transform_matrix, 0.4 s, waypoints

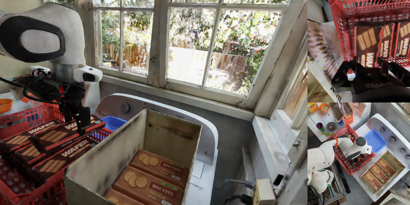R 395 64 184, 0 0 -100, -12 99 0, 75. Camera 240 -392 482, 70 60 -38, 68 -73 11
matrix: -0.993 -0.117 -0.002 0.395 -0.117 0.993 0.000 0.064 0.002 0.000 -1.000 0.184; gripper: 0.075

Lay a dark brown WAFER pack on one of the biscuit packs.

matrix: -0.923 0.384 -0.006 0.443 0.384 0.923 0.002 0.000 0.006 -0.001 -1.000 0.284; gripper: 0.036
